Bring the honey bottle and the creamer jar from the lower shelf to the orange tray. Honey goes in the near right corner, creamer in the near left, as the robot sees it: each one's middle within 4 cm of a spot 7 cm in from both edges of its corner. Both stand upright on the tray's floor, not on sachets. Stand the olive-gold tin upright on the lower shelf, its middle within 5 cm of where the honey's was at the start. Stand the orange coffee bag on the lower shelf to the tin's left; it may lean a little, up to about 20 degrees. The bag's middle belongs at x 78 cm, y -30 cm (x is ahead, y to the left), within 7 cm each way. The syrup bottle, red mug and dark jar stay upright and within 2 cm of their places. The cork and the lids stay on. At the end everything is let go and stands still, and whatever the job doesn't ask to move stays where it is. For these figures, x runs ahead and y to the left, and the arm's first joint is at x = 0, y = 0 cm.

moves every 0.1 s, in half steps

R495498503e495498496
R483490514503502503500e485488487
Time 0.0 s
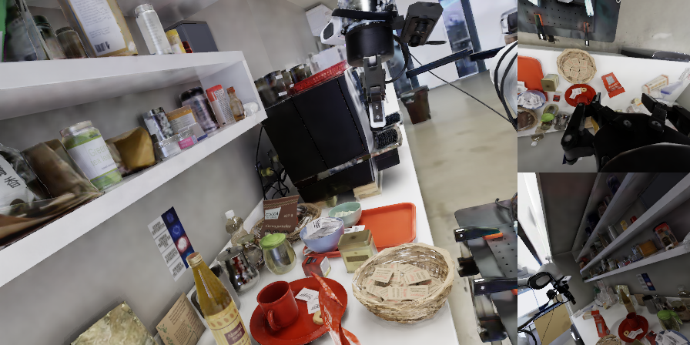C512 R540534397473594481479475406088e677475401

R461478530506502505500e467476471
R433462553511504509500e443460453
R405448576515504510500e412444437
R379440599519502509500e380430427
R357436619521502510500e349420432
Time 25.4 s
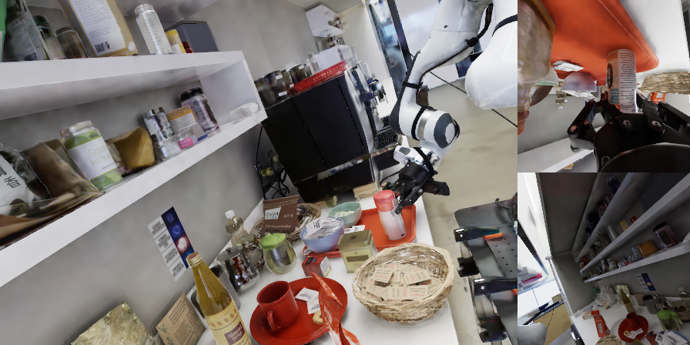C512 R556615501415542468535501406060e645485470

R498510499498502499529
R499510502498502499529e520516504
R499510502498502499529e524520505
R500512503500502500521
R521504510500502500513
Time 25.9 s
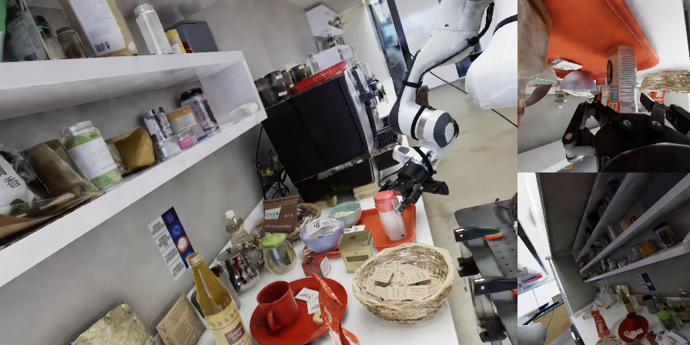C512 R555614500415542468536500407084e646485470

R538496517
R561474527
R577450533e544478459
R569402531e524444433
R554364526
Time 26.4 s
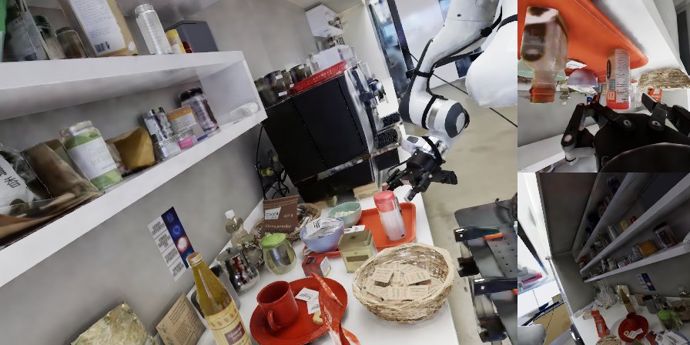C512 R564609504414541469534500406088e651483465

R519336509500502494500
R493326486501504487500
R440366450502518473500
R403412423506532460500
R382478398508544446500
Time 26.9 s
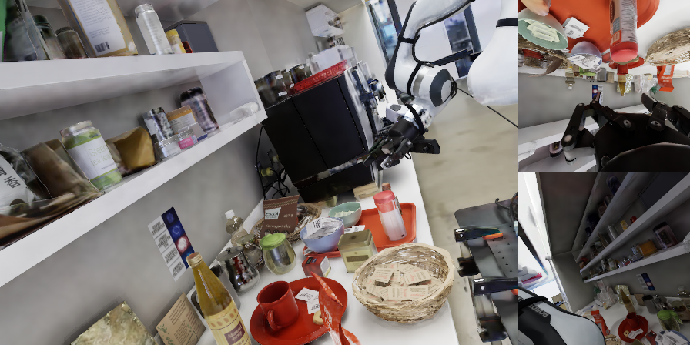C512 R557580504412539475527498404088e639464446

R386528393511550433500e172448209
R419558411519558421500
R446560437525564413500
R486550464530570417500
R513534482532574427500e374576170
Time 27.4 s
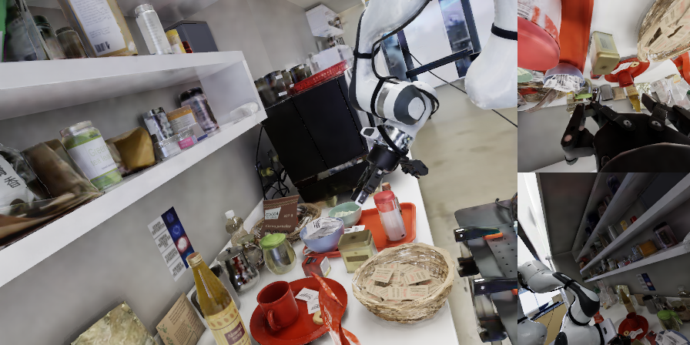C512 R531591476422562493493480402088e602456413

R526540510533566444500e398574260
R519552524530556462500
R502560523517538483500
R490564521508522494500
R479536527504512501500
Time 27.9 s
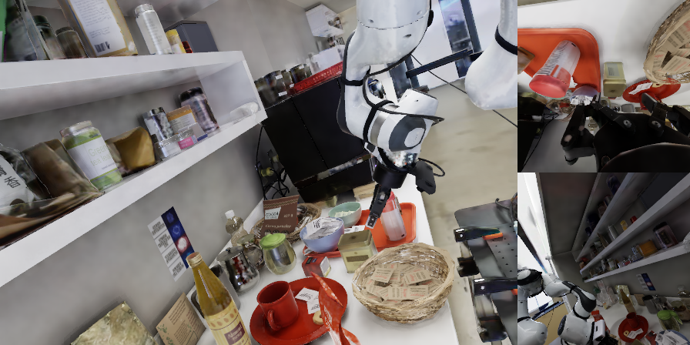C512 R538605474446581525459501409088e584468382

R466508526503506505500
R456492520503500508500e487498524
R453486512502498510500e499494520
R454486507502498510500
R455486506501496508500
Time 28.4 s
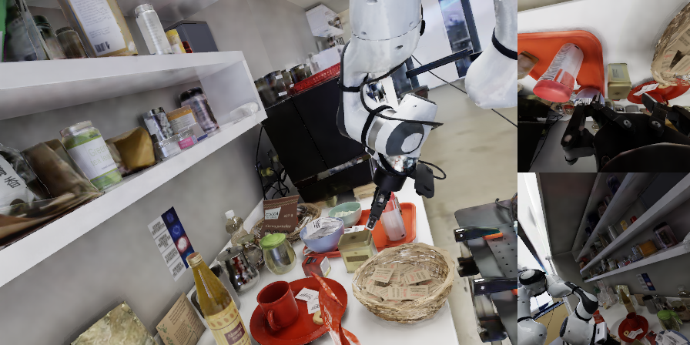C512 R537607476447580527456501410088e580470383

R462488504502496507500
R475492502
R487496499
hold
hold
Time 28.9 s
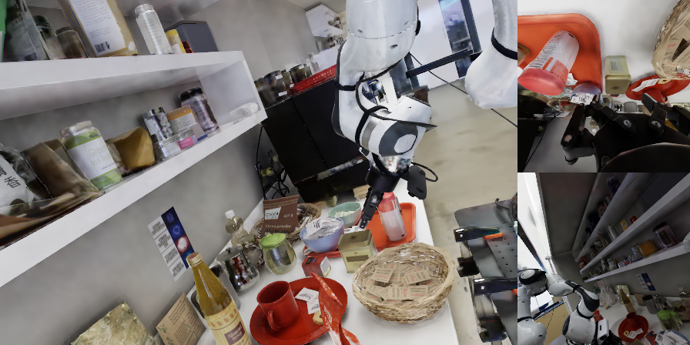C512 R533605477444578527458501409088e580470385

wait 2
R504500498
R506500500
R506500500
R506500500
R506500500
R506500500
R504500498
hold
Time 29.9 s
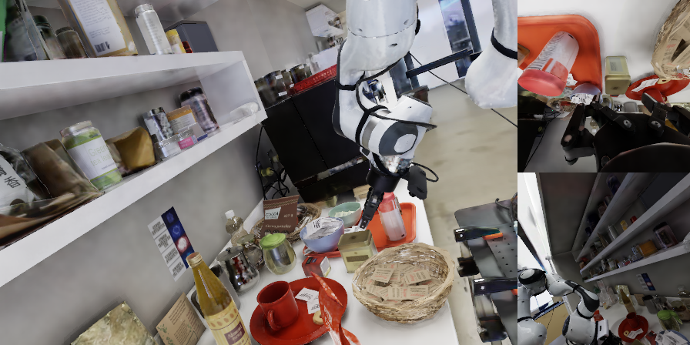C512 R533605477444579527458500409088e580469385

hold
hold
hold
hold
hold
hold
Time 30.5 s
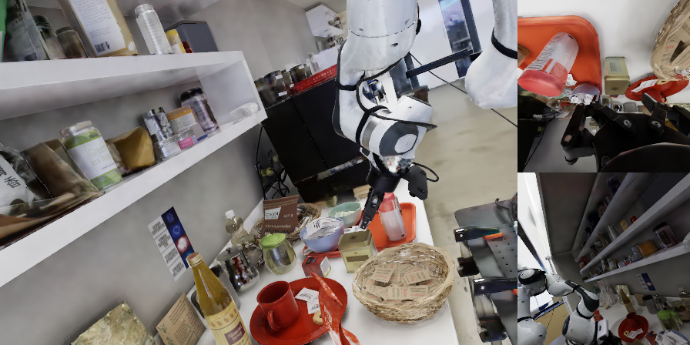C512 R533605476444579526458501409088e580469385

hold
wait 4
R486512509
R474526517500498500500
R463542524498496499500
R457554531
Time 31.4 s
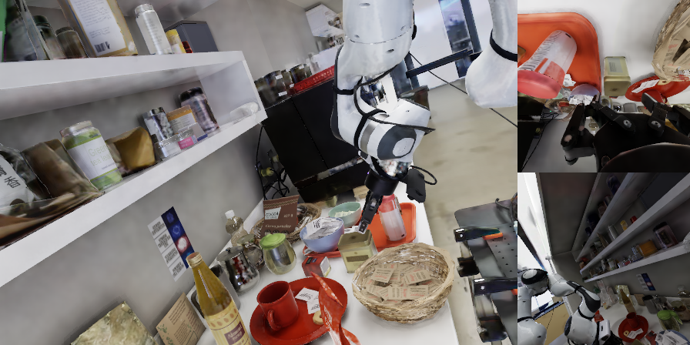C512 R532607476444579526458500409088e578471386

R464560529
R473564525
R481566518
R484568515
R483566514
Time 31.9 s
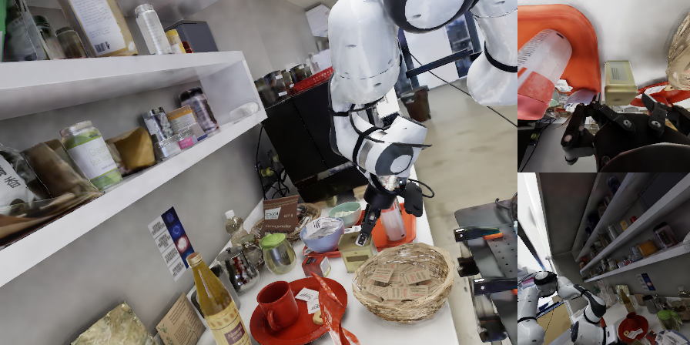C512 R529617479445579526458500409088e566480386

R483562514
R483546514
R484532512
R484520512
R482512508
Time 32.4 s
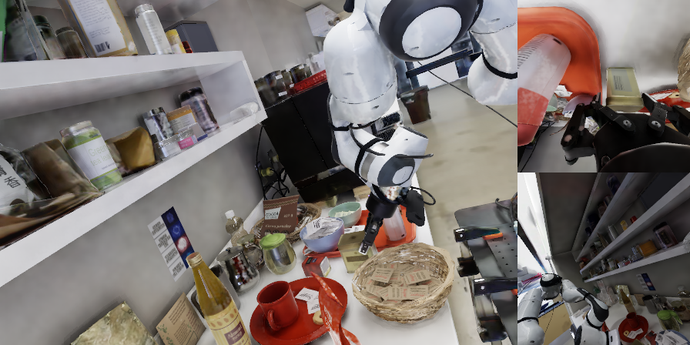C512 R529623480446580526459502409088e561487385

R483510507
R482510505
R486510507
R490508505
R496504502
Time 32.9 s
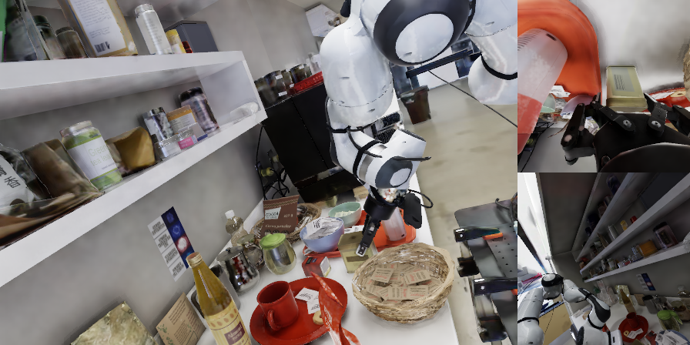C512 R527624481444579525459500409088e560488387

hold
hold
hold
hold
hold
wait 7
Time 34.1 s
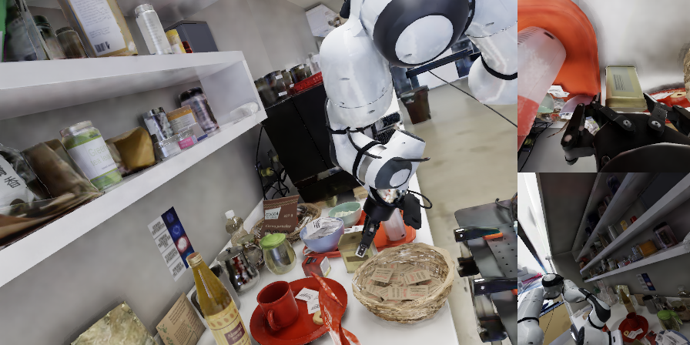C512 R526625480444579525460500409088e559488387

R503498500
R504498501
R504498501
R504498501
R503498503
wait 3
